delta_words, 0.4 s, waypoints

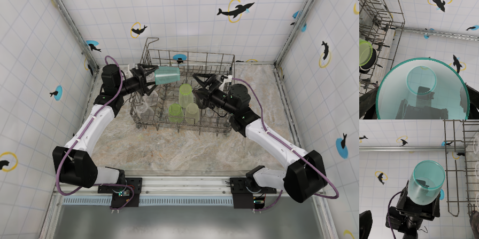R 39 615 501, -78 -1 63, 0 100 1, 95. L -121 620 555, 81 17 56, 7 -98 19, 75. Camera 954, -3 87 49, 100 4 0

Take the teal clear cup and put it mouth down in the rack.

R down 4 away 4 tipaway 1 cw 1 open 1 L right 35 up 2 near 19 tipaway 1 cw 2 tipright 6 close 41
